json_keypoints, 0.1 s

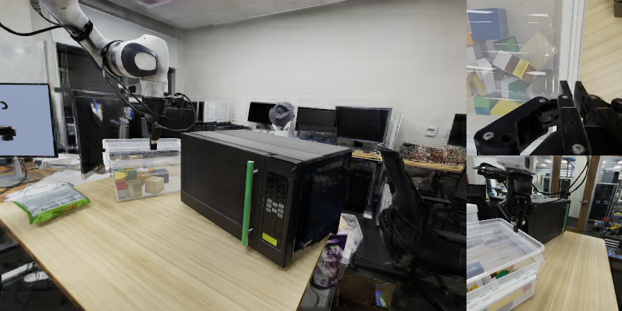R 608 105 194, 1 7 -100, -41 -91 -7, 10. Camera 141 -573 363, 79 56 -23, 59 -81 6
{"arm": {"points": [607.3, 95.9, 313.7, 614.3, 118.4, 195.1, 602.1, 91.1, 193.0]}}

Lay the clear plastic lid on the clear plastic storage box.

{"arm": {"points": [603.1, 95.0, 316.4, 611.0, 115.5, 198.0, 603.1, 97.0, 196.0]}}
